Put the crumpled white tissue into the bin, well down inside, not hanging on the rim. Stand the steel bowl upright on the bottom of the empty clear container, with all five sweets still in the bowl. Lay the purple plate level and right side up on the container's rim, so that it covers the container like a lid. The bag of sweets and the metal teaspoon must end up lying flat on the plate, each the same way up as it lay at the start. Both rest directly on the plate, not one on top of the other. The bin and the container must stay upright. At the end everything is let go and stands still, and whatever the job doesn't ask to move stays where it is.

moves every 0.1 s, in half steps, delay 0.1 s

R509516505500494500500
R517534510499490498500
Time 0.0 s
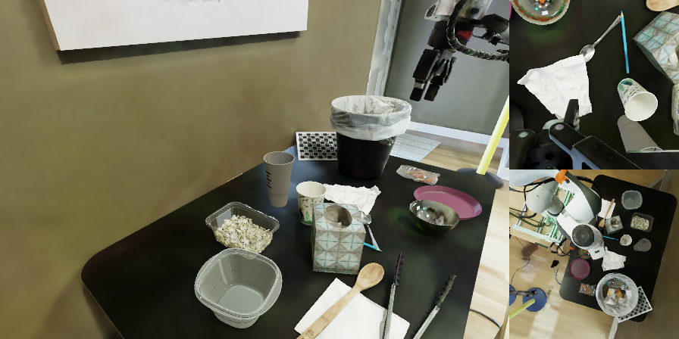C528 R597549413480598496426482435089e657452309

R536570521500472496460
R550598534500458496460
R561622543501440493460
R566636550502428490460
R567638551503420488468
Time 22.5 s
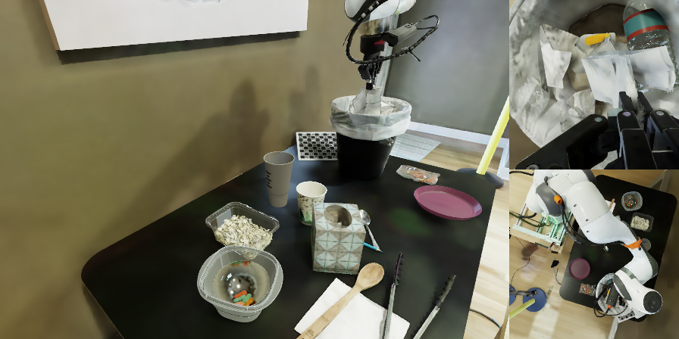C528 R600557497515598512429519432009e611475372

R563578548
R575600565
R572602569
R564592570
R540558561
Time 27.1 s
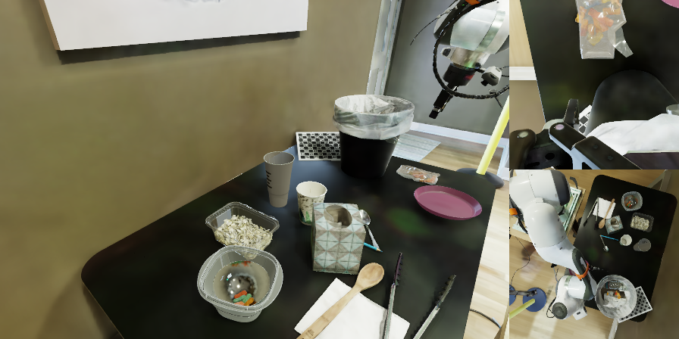C528 R654582482482597518434502425089e636466369

R545684513514490516500
R543668523511492510500
R544650526512494508500
R540612537513496505500
R536580541512498503500
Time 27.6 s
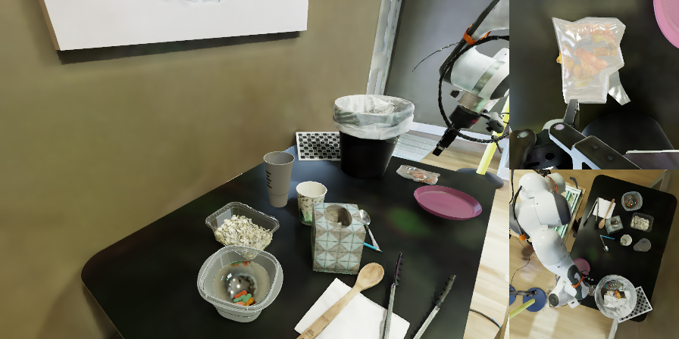C528 R658611476472594517439496421089e642475379

R528546544512500501500
R524524544512500501500
R520510544513502501500
R519506542511502500500
R521508537511502500500
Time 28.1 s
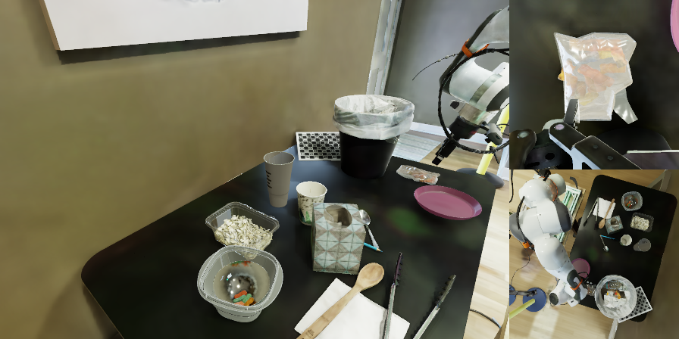C528 R660620477470594518440496420089e645481384

R520508535511502500500
R519510529509502500500
R515510519
R508508512
R501504506
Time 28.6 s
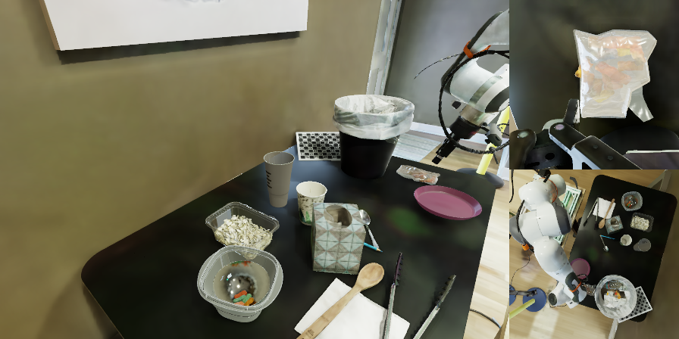C528 R663620481470593522439499421089e646483385

R496500502
R495496498
R497496497
R498496496
R500496496
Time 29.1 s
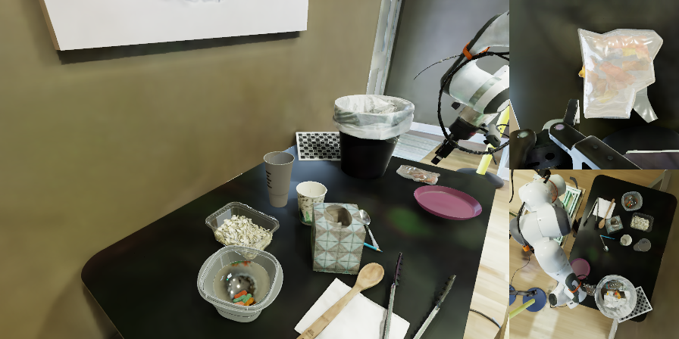C528 R663621482470593523439500421089e647484386

R498496496
R498496496
R498496496
R498496496
R493514499
R486532504
R478564510
R471594517
R473602523
R479598527
R488578527
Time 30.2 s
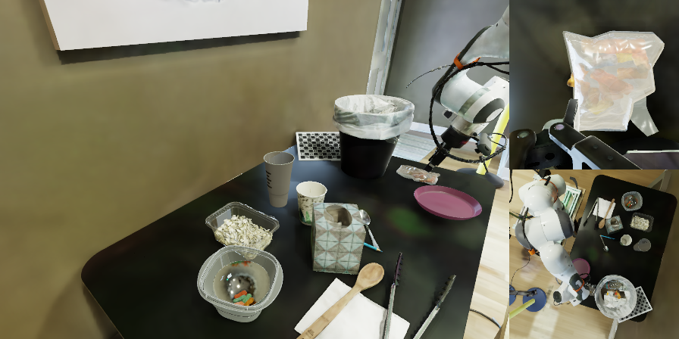C528 R659629482470593522438499421089e646488389

R493560527
R498538525
R500522520
R501514517
R501512513
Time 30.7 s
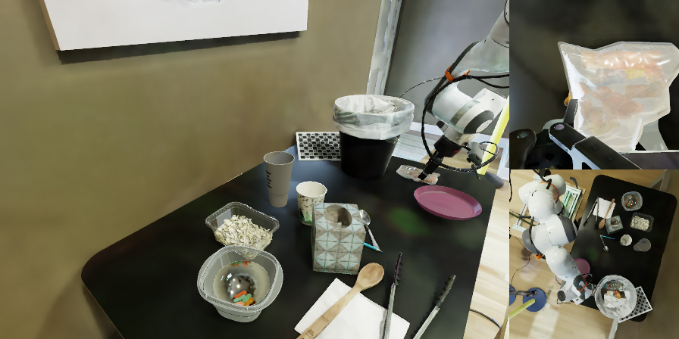C528 R657638484470593522439499421089e646496393

R500512511502500499460
R501512508500500500460
R501512506500500500460
R501510506500500500460
R502506504500500500460
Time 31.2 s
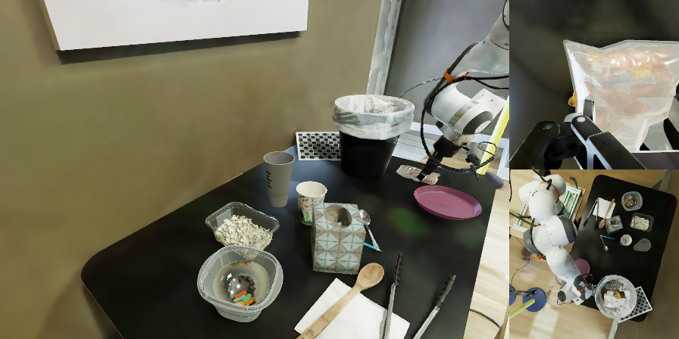C528 R657639485470593522439499421066e646497393

R501502502500500500460
R500506496498500501460
R499506494498500501460
R499506494498500501460
R499506494
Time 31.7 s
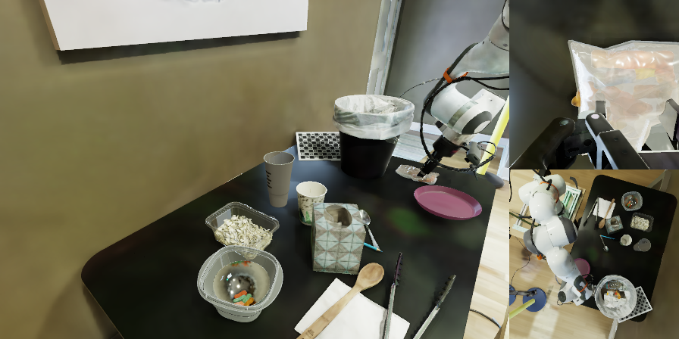C528 R657639487471593523439500421049e646497393

R499506494
R499506494
R499506494
R499506494
R499506494
R499506494
R499506494
R499506494
R499506494
R499506494
R499506494
R500506496
R500506496
R499506494
R500506496
R500506496
R504486485
R506466475
R508438435500494500490
R508410396500488500490
R498402348500482500490
R487396318501478502490
R471410298503476501490
R465426288503476501490
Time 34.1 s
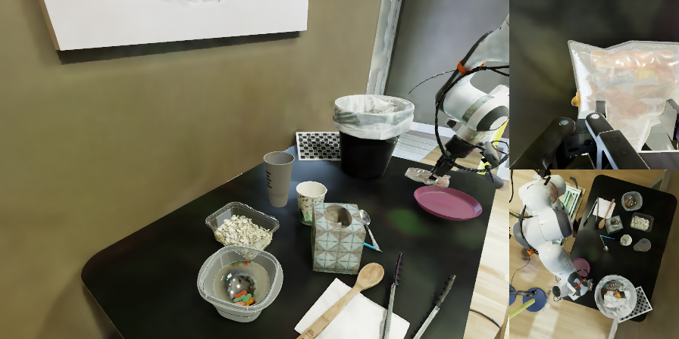C528 R658633469469593519445498416049e647486387

R465440303504480498490
R469448321504482498490
R477450366504488498490
R484452400506492499490
R492454442506496499490
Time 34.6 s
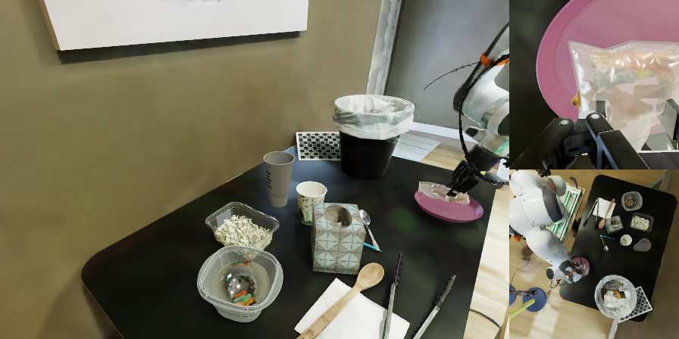C528 R652630438466593514455497411049e648472375

R497458469506498499490
R501462487505498498490
R502464495505500498490
R503466497
R503468497
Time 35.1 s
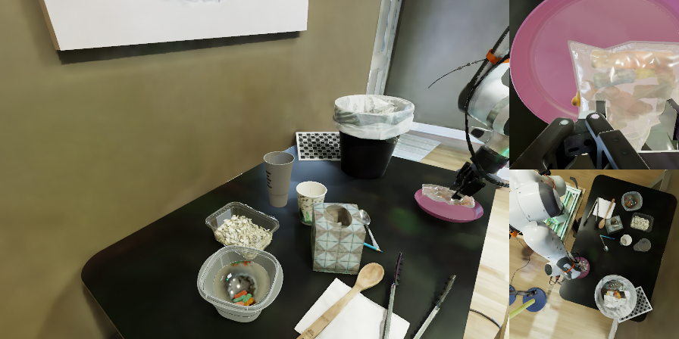C528 R651628433466593514457497410049e647469372

R501470497
R501476497
R500484500
R500494500
hold
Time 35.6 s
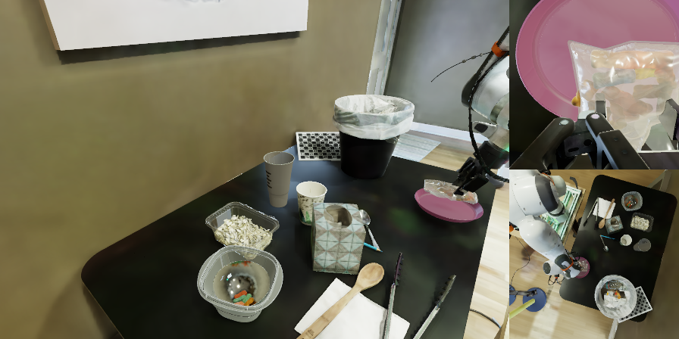C528 R651624432467593516456500410049e647466368

R500508500
R501508502
R501508502
R502508504
R502508504
R502508504
R502506504
R501504506
R501502508
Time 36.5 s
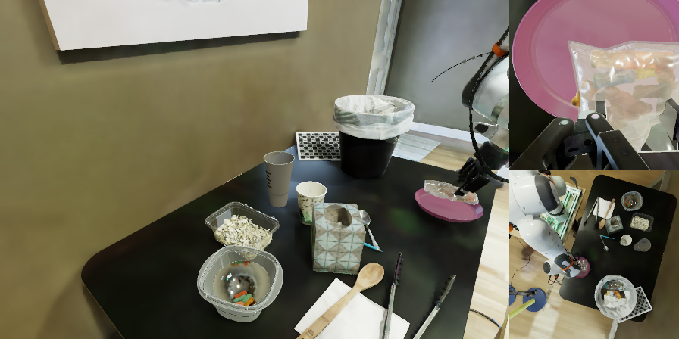C528 R651624431467593515456499410049e647466368

R501500508
R500500504
hold
hold
hold
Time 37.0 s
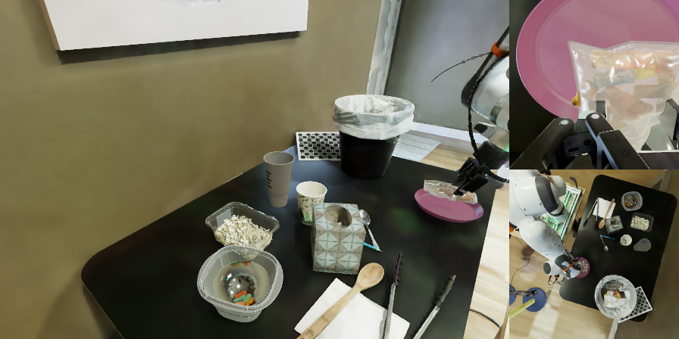C528 R652624433467593516456500410049e647466369

R500518491
R500538485500502500490
R502556484
R501568488
R503564497
R503554503
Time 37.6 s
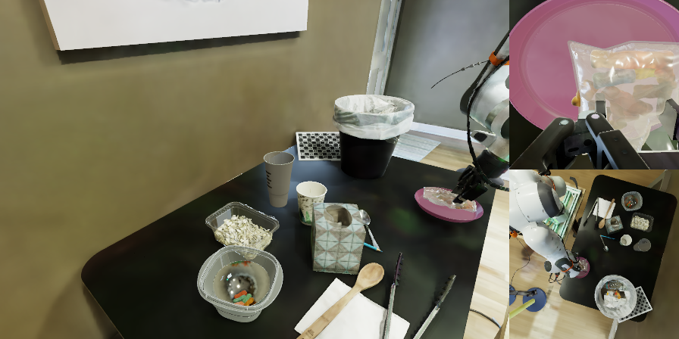C528 R651631430467593516455500411049e648470373

R503536507
R503518507
R503506507
R502498505
R502496504503500501530
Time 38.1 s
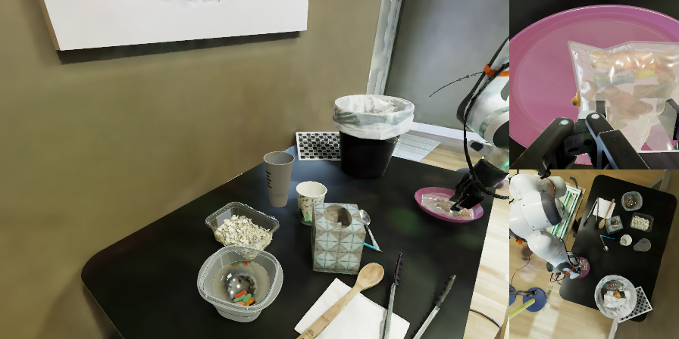C528 R651637430467593516455499410049e650474377

R501498502503500501530
R501498502500500500530
R500498500500500500522
R500498500500500500512
hold
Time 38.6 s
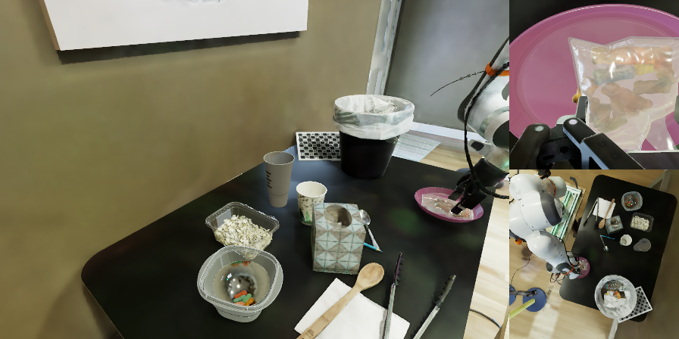C528 R652637431467593517455500411075e650474377

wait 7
R499478498
R499458498
R483430497496500495500
R465406489493502490500
R424402481487518480460
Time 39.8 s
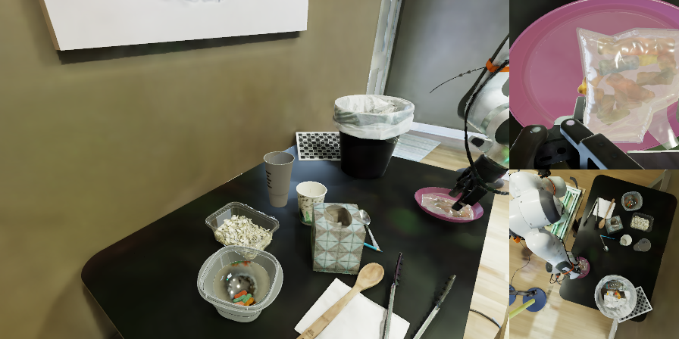C528 R652634432467593517456501410078e650473376

R396412472482530473460
R401434470484528474460
R408454465483530477465
R425468465484534479475
R441478465483540481485
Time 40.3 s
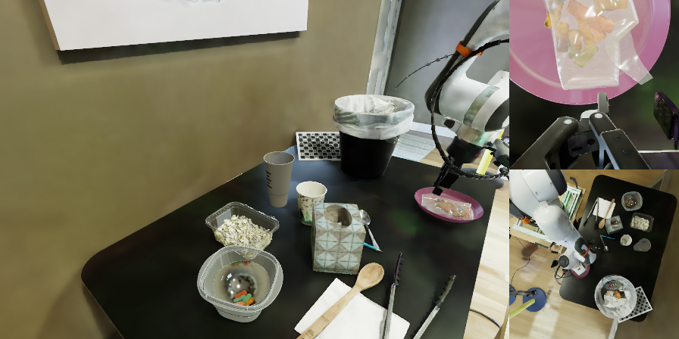C528 R636621431481597512446500416044e636463365

R442482469485542481495
R439484470486544482500
R434484470486544484500
R421486465485552487500
R410488461483560490500
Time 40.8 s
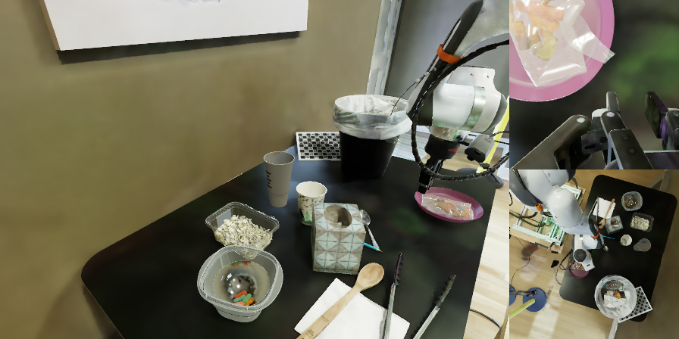C528 R624618428495600506428501430029e624461359

R393490451484570494500
R379492449489578496500
R366496444493582499500
R358500441495584498500
R372506439495572498500
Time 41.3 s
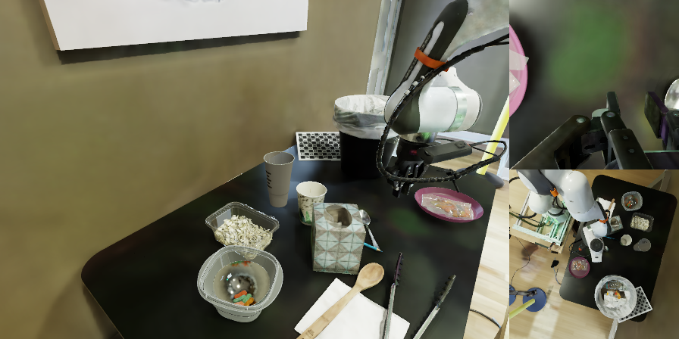C528 R601617420499600502405500470029e613460352

R387512443495562498500
R420514457495546498500
R446516472495534498500
R473512488495522498500
R489510496495514498500
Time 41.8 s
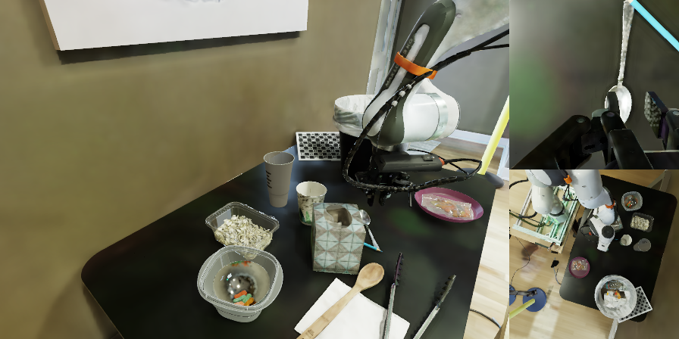C528 R581618411499600502400499499029e606461346

R497508499495510498500
R498506496495508498500
R498506496495508498500
R498506496495506498500
R499506498497506497500
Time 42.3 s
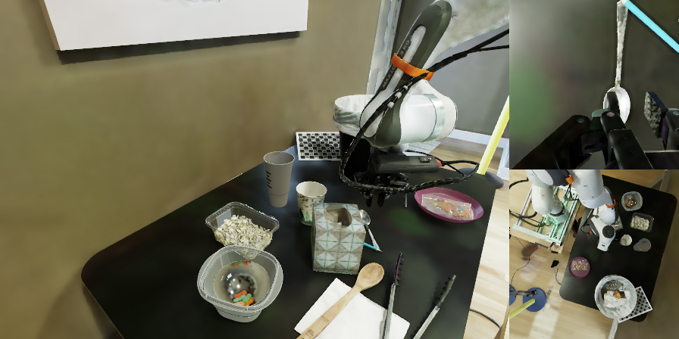C528 R581618411499600501400499502029e605462346

hold
hold
hold
hold
hold
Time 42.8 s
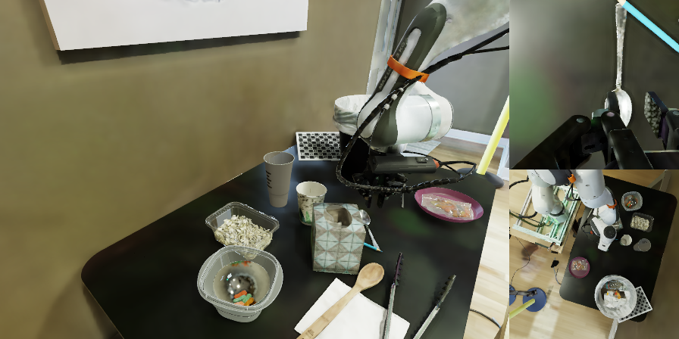C528 R581619410500600500400500505029e603462346

hold
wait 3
R497522499
R496544502
R496580502
R500608509
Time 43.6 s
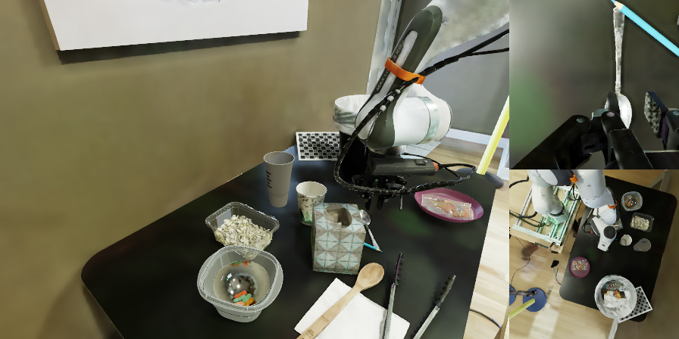C528 R580621409499600499400499507029e602464347

R507606515
R508594518503496497500
R506572519
R499552518504496500500
R497532517505496502500
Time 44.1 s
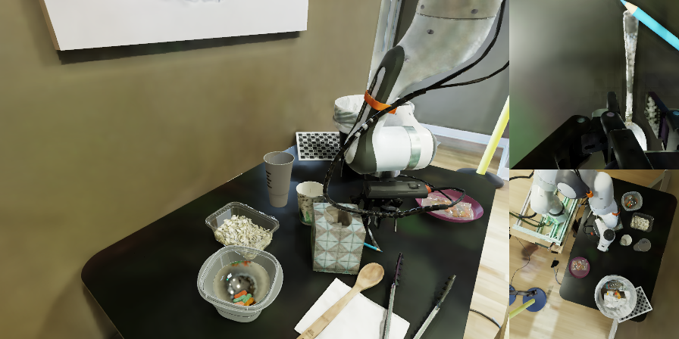C528 R581636409501600497400501508029e594473356

R498518514505494502500
R499508513505494502500
R500504511505494502500
R500502511505496502470
R501502508505496502470
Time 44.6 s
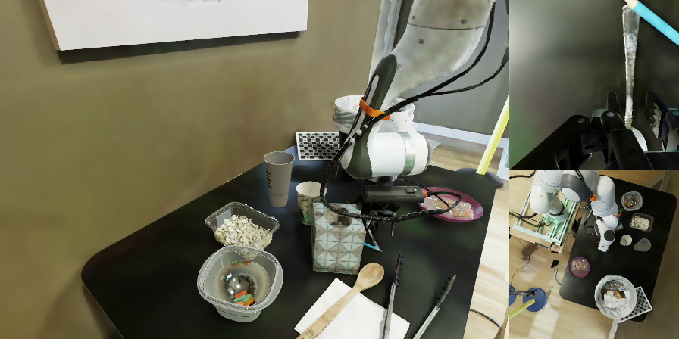C528 R580640410501600498400501507029e592476358

R503502507503496503473
R504502505503498501483
R504502500500498500494
R504502498500500500495
R503502497500500500495
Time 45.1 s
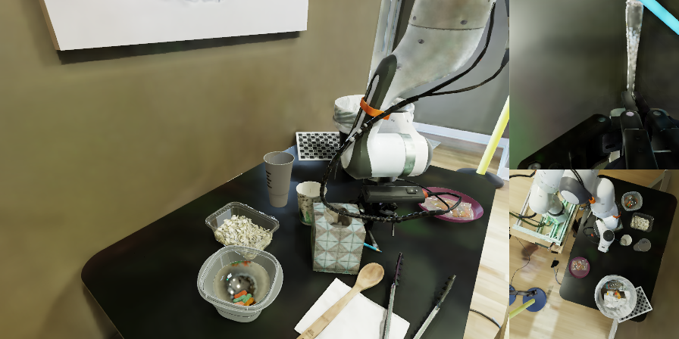C528 R580640411500600500400500506005e594476360

R503502497500500500495
R503502497
R502502495
R502502495
R502502495
R502502495
R502502495
R502502495
R503498507
R504494520
R515486535
R527478551499498498495
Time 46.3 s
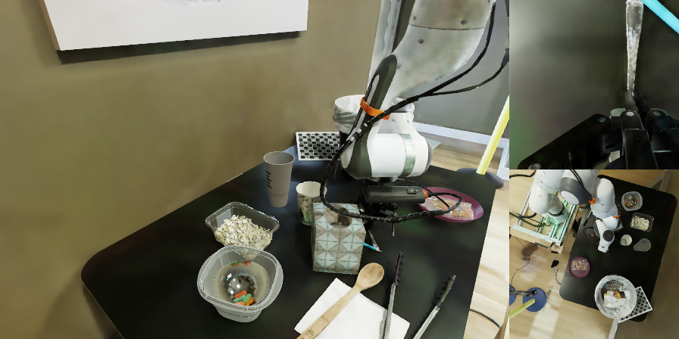C528 R580640412500600500400500506005e594476360

R562464566497480499495
R589452572496462500495
R622440573495444502495
R645430569495434502495
R659426563495424502495
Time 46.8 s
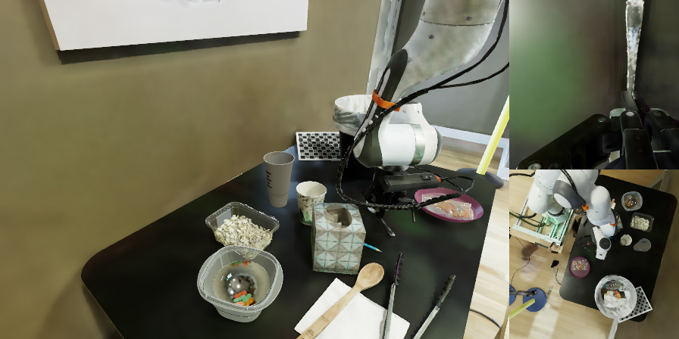C528 R595636423502600502401502487005e601475364

R663428552495418502495
R659436547493416503495
R656442546494414505495
R654452550495418504495
R650460556495420504495
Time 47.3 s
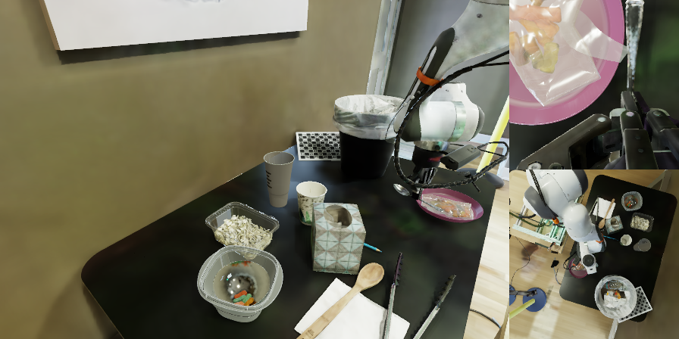C528 R628629435502600501419502441005e620470370

R630470556497436503495
R611476553496448502495
R580482541496464502495
R555488535496474502495
R528492523496484502495
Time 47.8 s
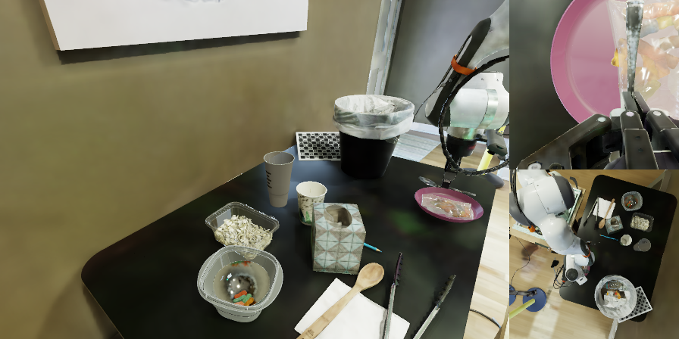C528 R652625443501600501444502417005e634469373

R509494516496490500495
R500494511496494500495
R497492508496496500495
R499492507
R501490508
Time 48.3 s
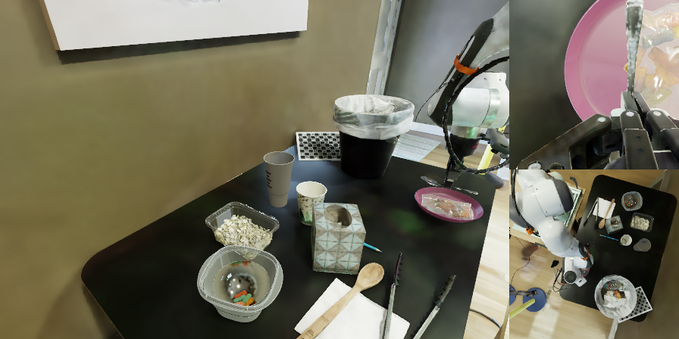C528 R654625444500600501448501414005e636470374

R503490507
R504492505
R507496501
R504498498
hold
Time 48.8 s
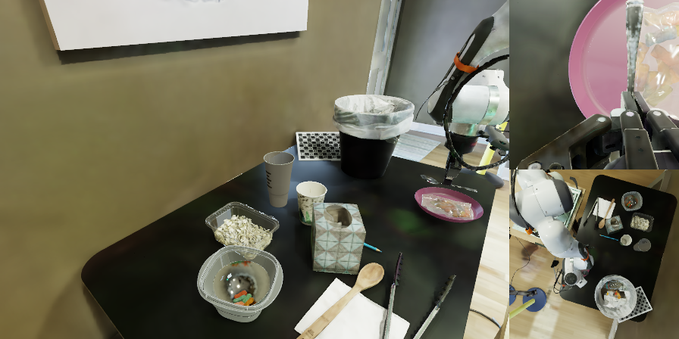C528 R654624446500600500450500413005e636470374

hold
hold
hold
R500520504500502500495
R500540509500504500495
